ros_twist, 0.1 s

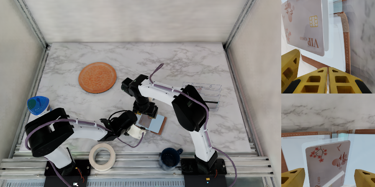R 244 -50 39, -9 -16 -98, -35 -92 19, 58. L 225 18 18, 57 -36 -74, -60 43 -68, 0. Camera -164 -6 944, 51 -2 -86, -1 -100 1

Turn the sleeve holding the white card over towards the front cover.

right_twist: {linear: {x: -0.026, y: -0.066, z: 0.018}, angular: {x: 0.00, y: 0.03, z: -0.03}}
right_gripper: {position: 0.058}
left_twist: {linear: {x: 0.000, y: 0.000, z: 0.000}, angular: {x: 0.00, y: -0.02, z: -0.02}}
left_gripper: {position: 0.000}
